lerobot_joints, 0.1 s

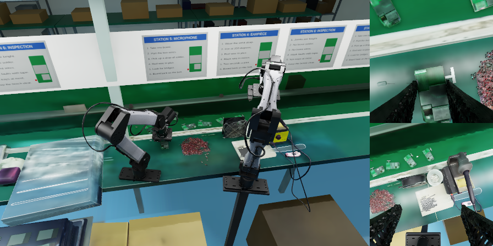R joints -14 77 99 -84 -6 -11, 277 -301 304, 48 0 -88, -2 -100 -1, 94. L joints -30 64 31 -36 -14 -33, 218 174 46, 42 3 -91, 9 -100 1, 46. Camera -668 -41 902, 77 9 -63, 11 -99 0
{"right_j1.pos": -13.9, "right_j2.pos": 77.0, "right_j3.pos": 98.6, "right_j4.pos": -83.7, "right_j5.pos": -6.2, "right_j6.pos": -11.4, "right_grip.pos": 100, "left_j1.pos": -30.3, "left_j2.pos": 64.4, "left_j3.pos": 31.2, "left_j4.pos": -35.7, "left_j5.pos": -14.1, "left_j6.pos": -33.3, "left_grip.pos": 49}

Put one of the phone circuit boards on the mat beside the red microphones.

{"right_j1.pos": -13.9, "right_j2.pos": 77.0, "right_j3.pos": 98.6, "right_j4.pos": -83.7, "right_j5.pos": -6.2, "right_j6.pos": -11.4, "right_grip.pos": 100, "left_j1.pos": -30.9, "left_j2.pos": 65.9, "left_j3.pos": 29.7, "left_j4.pos": -33.5, "left_j5.pos": -14.3, "left_j6.pos": -33.3, "left_grip.pos": 37}
